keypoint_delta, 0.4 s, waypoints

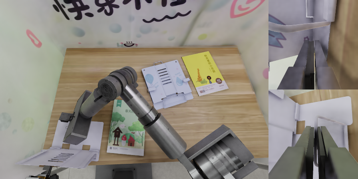R -219 534 42, -57 78 -24, 5 32 95, 3. L -314 626 -70, 4 31 95, -1 95 -31, 0. Camera 640, 4 94 35, 100 -4 0

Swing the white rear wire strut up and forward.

R499522480499491483499493473 L500500500502503497502504498
